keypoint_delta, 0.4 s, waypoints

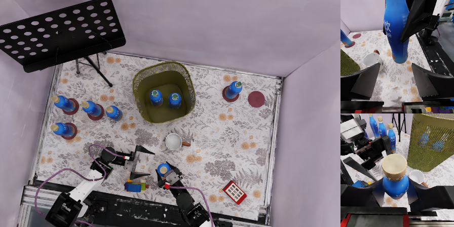R -33 1317 -46, -58 21 78, 80 0 60, 52. L -90 1378 -34, 98 6 -21, -21 6 -98, 87. Camera 1547, 0 99 14, 100 0 0

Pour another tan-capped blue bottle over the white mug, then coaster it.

R497501506534496528471495480 L499505498497496493500509501
